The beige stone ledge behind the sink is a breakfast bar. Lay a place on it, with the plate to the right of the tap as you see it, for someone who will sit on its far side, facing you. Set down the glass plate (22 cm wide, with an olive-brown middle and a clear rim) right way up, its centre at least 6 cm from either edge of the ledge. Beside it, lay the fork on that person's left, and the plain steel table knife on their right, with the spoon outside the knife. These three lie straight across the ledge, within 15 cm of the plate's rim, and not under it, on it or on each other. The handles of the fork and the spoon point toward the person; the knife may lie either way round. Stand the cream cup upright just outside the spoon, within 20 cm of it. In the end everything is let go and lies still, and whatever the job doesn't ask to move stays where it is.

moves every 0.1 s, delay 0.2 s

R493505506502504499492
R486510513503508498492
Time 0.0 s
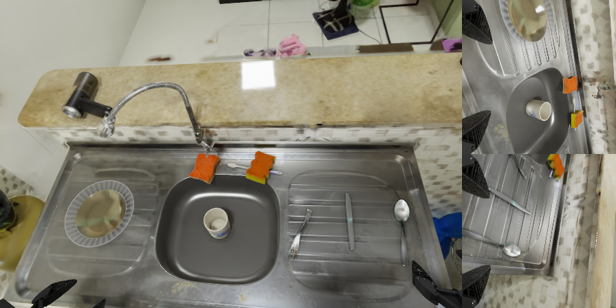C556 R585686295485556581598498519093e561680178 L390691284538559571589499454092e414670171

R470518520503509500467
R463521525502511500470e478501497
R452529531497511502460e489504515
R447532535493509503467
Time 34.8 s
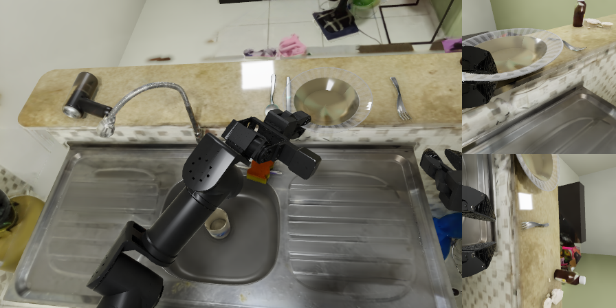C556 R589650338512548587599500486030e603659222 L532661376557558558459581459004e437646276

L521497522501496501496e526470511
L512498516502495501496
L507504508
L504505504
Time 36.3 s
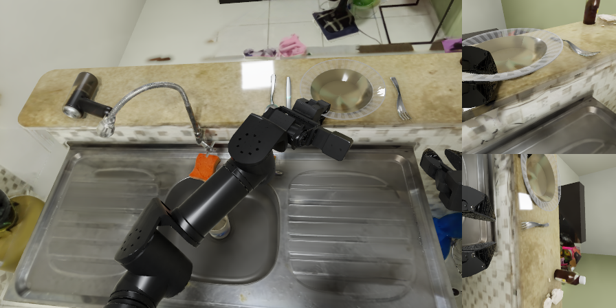C556 R589650338512548587599500486030e603659222 L542666385553559561461581456004e450635280

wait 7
L500499499500501500516
L500499499500501500516
L494493493500500500513
L489490486500500501506
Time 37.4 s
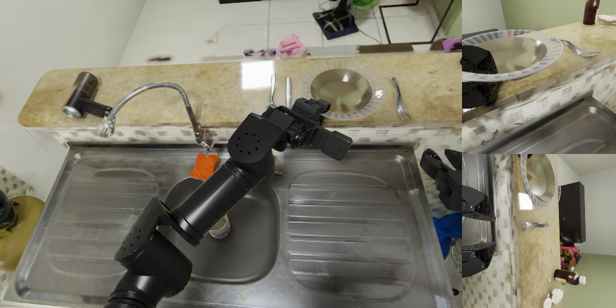C556 R589650338512548587599500486030e603659222 L542665385553558561461581457014e448635281

L483485479e467505501
L480482475e462504500
L476494475497498495500
L476508475494495489500
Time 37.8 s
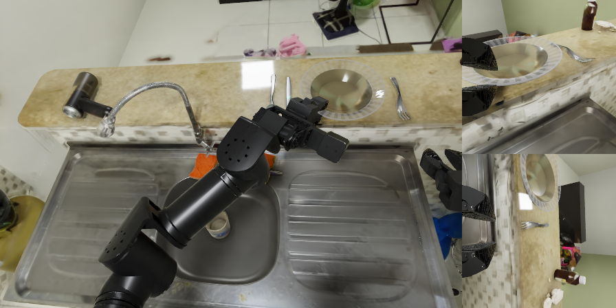C556 R589650338512548587599500486030e603659222 L536658379553558562461581457019e439639280

L464531469490493485515
L457538463489492483515
L450545461487490482524
L451545461487490482517
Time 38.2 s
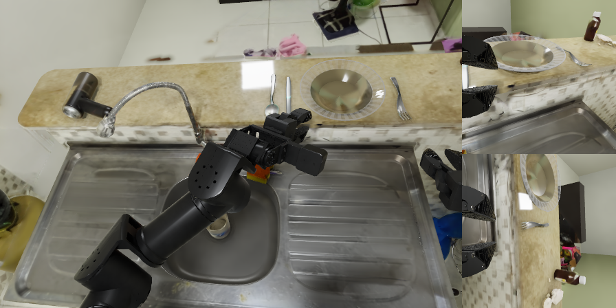C556 R589650338512548587599500486030e603659222 L523663368558553561483582446030e424650272

L449546462487489482522
L448547463486488482515
L448548463485487482520
L448548464485486482514
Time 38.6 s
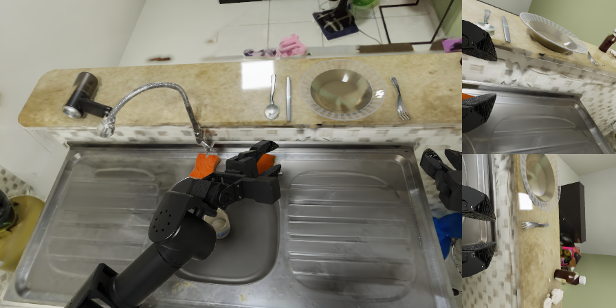C556 R589650338512548587599500486030e603659222 L503679354563548562513571431054e409665251

L448548465485486482519
L448548465485486482513
L447548466485484481520e499513430
L447549467485483481514e507511433
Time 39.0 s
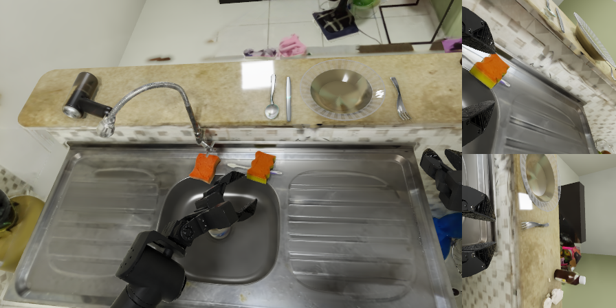C556 R589650338512548587599500486030e603659222 L483696342563544565544548424074e401673226

L448550467485483481513
L446551469485482481507
L449549471487485485500
L453547473489488490500
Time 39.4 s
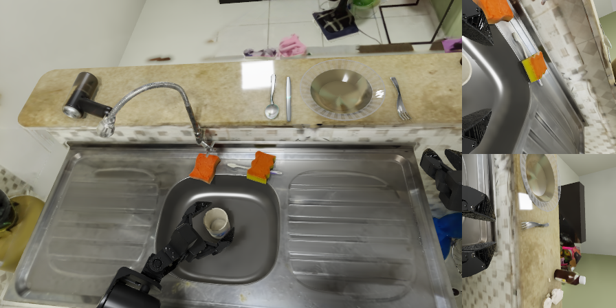C556 R589650338512548587599500486030e603659222 L463713331559540571571517432090e402676204

L467537482492491493500
L480529488494493495500
L492514494497497497500
L497507496
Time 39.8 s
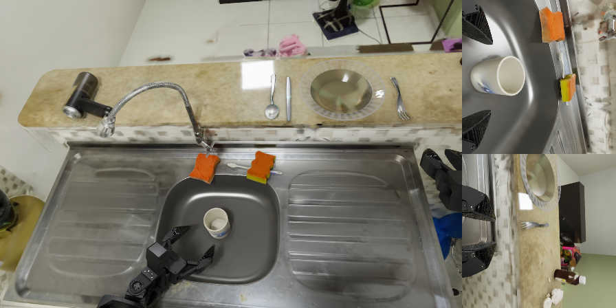C556 R589650338512548587599500486030e603659222 L449727325553542574581501441091e405676194

L501502497
L502502497
L502502497
L502502497
L501502497
L501502498
L501501499
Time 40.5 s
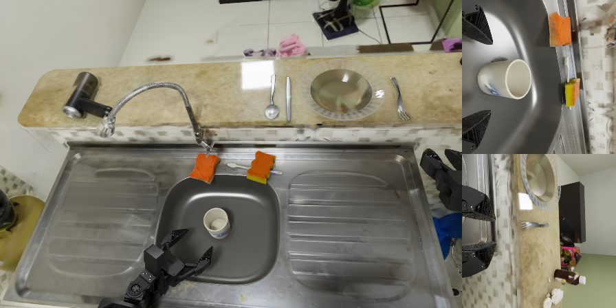C556 R589650338512548587599500486030e603659222 L448728324553542574581500442091e406676194

hold
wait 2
L505505506498500502500
L511510513495500504500
L517511525494500504500
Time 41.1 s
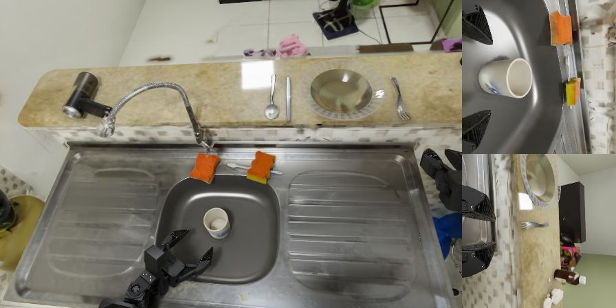C556 R589650338512548587599500486030e603659222 L448730324552544573581500442091e406677196

L520512532494500505500
L519511530496500504500
L518508525
L511508518
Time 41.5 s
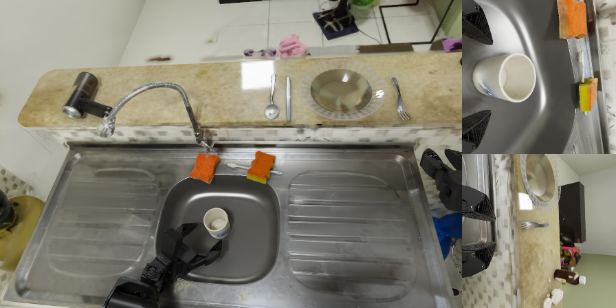C556 R589650338512548587599500486030e603659222 L455736334549554569581500442091e409679206

L508506514
L504502509500500500468
L502500505500500500468
L500498503500500500472
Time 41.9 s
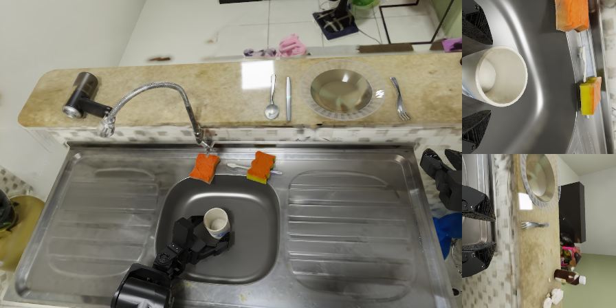C556 R589650338512548587599500486030e603659222 L459739339549554568581500442088e412681212

L500499501500500500485
L500499501500500500485
L500499501500500500485
L500491501
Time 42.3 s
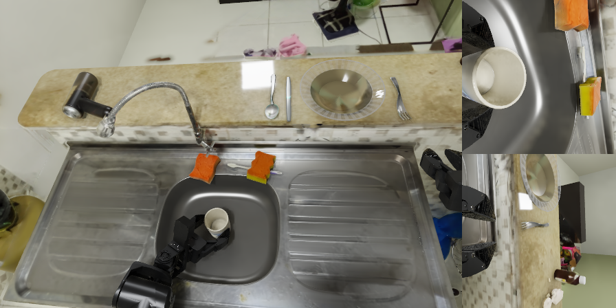C556 R589650338512548587599500486030e603659222 L459739339549554568581500442076e412681213

L500482501
L501463503
L502450505503501499490
L505437509504503498490
L506432511504503498490
